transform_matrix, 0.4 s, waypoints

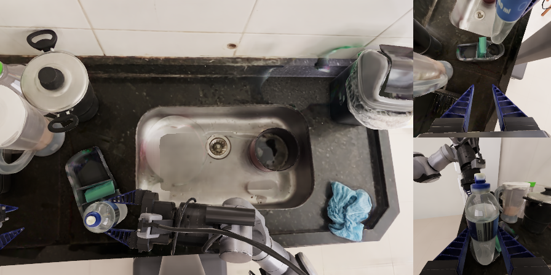R 260 152 349, 11 99 -10, 99 -11 -1, 57. L 259 340 337, 17 -45 -88, -94 -35 0, 44. Camera 306 2 1004, 18 -11 -98, -4 -99 11
right matrix: 0.026 0.994 0.110 0.260 0.098 -0.112 0.989 0.152 0.995 -0.015 -0.100 0.349; gripper: 0.057
left matrix: 0.302 -0.938 0.170 0.259 -0.822 -0.347 -0.451 0.340 0.483 -0.004 -0.876 0.337; gripper: 0.044

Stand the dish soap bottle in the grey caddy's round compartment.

right matrix: 0.018 0.995 0.098 0.252 0.089 -0.099 0.991 0.186 0.996 -0.009 -0.090 0.359; gripper: 0.030
left matrix: 0.304 -0.937 0.172 0.259 -0.821 -0.349 -0.451 0.340 0.483 -0.004 -0.876 0.337; gripper: 0.045
